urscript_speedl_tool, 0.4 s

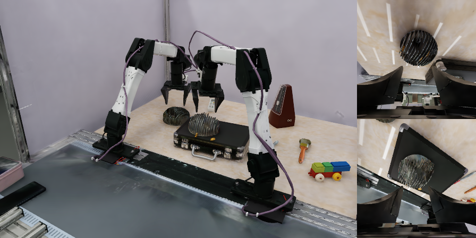R 115 504 1184, -5 95 31, 100 3 7, 76. L -14 569 1419, 4 100 6, 97 -2 -25, 84. Camera 670, 0 42 91, 100 0 0

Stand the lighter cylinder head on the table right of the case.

speedl(in_tool([0.002, 0.001, 0.002, 0.01, 0.00, 0.01]), a=5) # right
rq_move(49) # right
speedl(in_tool([0.000, 0.000, -0.001, 0.00, 0.00, 0.00]), a=5) # left
rq_move(26) # left
